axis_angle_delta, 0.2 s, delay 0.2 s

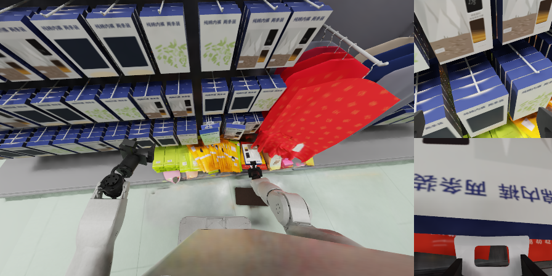R 537 -338 98, 73 -21 -65, 0 -95 31, 40. L 462 344 653, 95 -17 -25, -21 -96 -17, 89. Base. Camera 158 57 1179, 53 0 -85, 0 -100 0

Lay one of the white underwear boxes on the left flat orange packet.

right position: 1.9 1.1 -2.1; rotation: 0.72 -0.31 -0.62 5.5; gripper: 0.8
left position: 0.1 0.1 0.0; rotation: 0.36 0.60 0.72 0.1
base: 0.0 0.0 0.0
